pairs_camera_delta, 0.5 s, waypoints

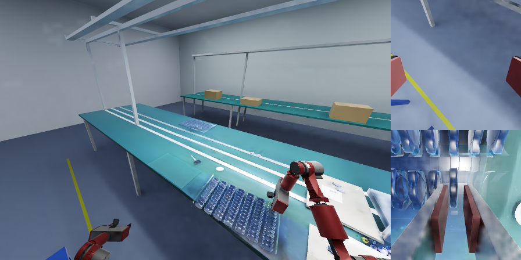R 419 412 711, -5 86 50, 55 -39 74, 14. L -437 565 781, -3 33 94, 100 3 2, 92. Base. Camera 727, 1 -91 -41

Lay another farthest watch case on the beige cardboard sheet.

R: position x=-2 y=+17 z=+7 grip=-2 | L: position x=+0 y=+0 z=+0 rotation rx=+0.1 ry=+0.0 rz=+0.0 | base forward=+0 left=+0 turn_left=+0.0
